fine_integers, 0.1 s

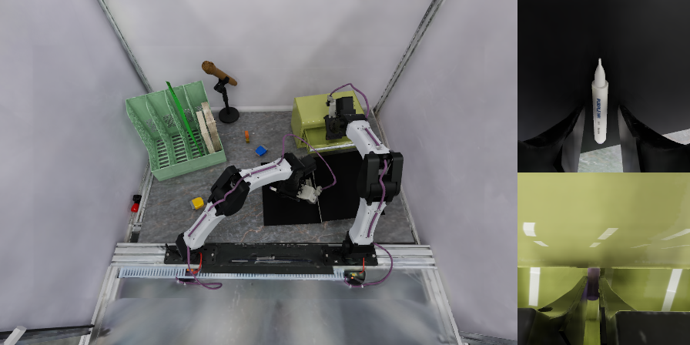R 490 -266 113, 58 9 -81, 13 -99 -2, 11. L 261 -63 16, -3 -7 -100, -91 42 0, 30. Camera -165 7 948, 49 3 -87, 1 -100 -3
48963,-26621,11300,-29256,-1811,-9530,1056,26051,-6323,1598,16596,-25896,583,3027

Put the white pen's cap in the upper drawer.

48960,-26621,11297,-29257,-1811,-9529,51,25826,-6146,4625,16415,-25753,665,3078
